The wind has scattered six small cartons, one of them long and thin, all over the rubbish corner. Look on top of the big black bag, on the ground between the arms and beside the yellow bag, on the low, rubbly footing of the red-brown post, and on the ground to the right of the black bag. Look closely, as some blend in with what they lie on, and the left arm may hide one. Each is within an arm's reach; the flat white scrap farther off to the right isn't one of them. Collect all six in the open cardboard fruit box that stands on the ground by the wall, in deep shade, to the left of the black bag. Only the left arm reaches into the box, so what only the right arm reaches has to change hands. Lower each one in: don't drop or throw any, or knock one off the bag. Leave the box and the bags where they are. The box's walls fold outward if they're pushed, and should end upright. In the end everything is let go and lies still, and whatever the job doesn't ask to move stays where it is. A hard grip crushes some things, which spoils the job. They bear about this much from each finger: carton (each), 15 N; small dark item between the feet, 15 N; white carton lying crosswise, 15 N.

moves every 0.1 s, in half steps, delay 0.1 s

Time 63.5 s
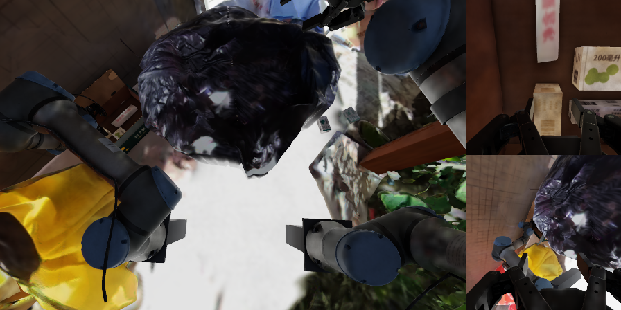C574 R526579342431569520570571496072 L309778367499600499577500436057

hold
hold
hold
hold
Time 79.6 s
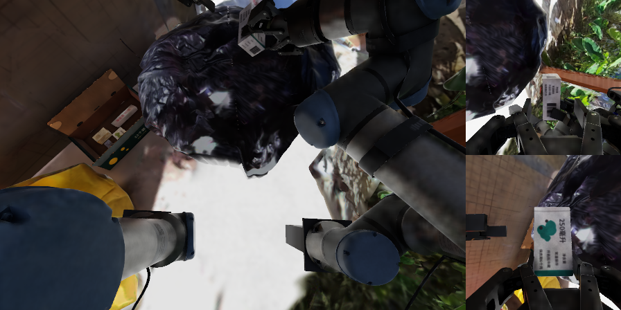C574 R509596346437566540571571496051 L497582359571570496570429497064

R500496500
R500496500
R500496500
hold
hold
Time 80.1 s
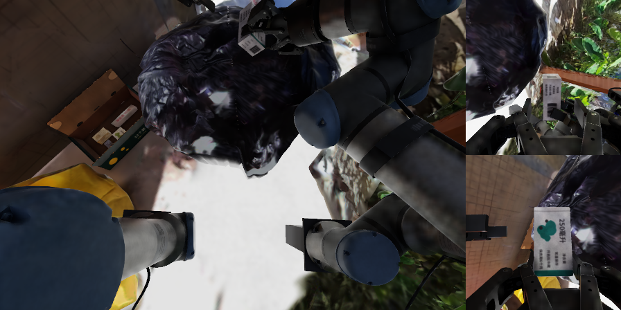C574 R509596346436566540571571496051 L497582359571570496570429497064

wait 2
L519516503
L557552507
L595584504
L590580498
L550544495
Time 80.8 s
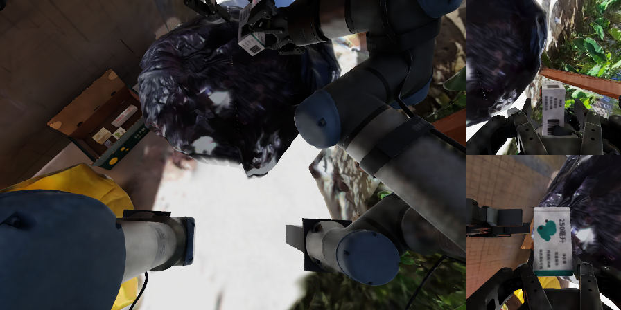C574 R509596346436566540571571496051 L510594359571570497570429497064

L514514498
hold
hold
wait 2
L502502499498500501475
